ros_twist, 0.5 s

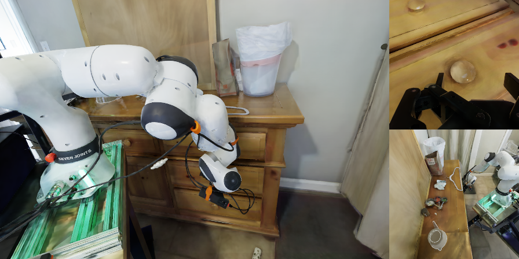R 464 142 -366, 3 77 -64, -74 45 51, 88. Camera 208 -583 347, 24 85 -46, 94 -32 -11

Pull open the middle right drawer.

twist: {linear: {x: 0.006, y: 0.032, z: -0.023}, angular: {x: 0.01, y: 0.01, z: -0.01}}
gripper: {position: 0.088}
